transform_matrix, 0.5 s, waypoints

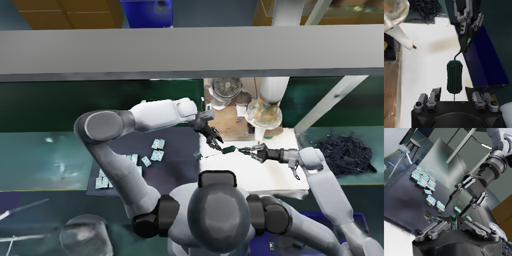R 284 -171 1055, 27 92 -29, 76 -3 64, 8. L 318 -93 1023, -26 -59 -76, -96 17 20, 49. Camera -37 57 1927, 45 0 -89, -2 -100 -1
right matrix: -0.583 0.764 0.275 0.284 0.396 -0.028 0.918 -0.171 0.709 0.644 -0.286 1.055; gripper: 0.008
left matrix: -0.006 -0.965 -0.262 0.318 -0.788 0.166 -0.593 -0.093 0.616 0.203 -0.761 1.023; gripper: 0.049

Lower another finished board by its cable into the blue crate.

right matrix: -0.402 0.743 0.534 0.230 0.694 -0.133 0.707 -0.286 0.597 0.656 -0.463 1.084; gripper: 0.000
left matrix: -0.279 -0.938 -0.206 0.351 -0.802 0.346 -0.487 -0.032 0.528 0.029 -0.849 1.015
